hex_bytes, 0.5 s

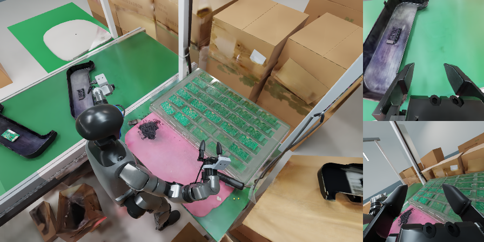R 119 735 386, 5 -23 97, 89 46 7, 69. L -439 892 815, -35 71 62, 86 -2 51, 60. Camera 1000, 0 83 56, 100 0 0

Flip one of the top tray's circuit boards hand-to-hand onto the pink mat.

78F7E88409108AA9662BC730AB370F842816811426
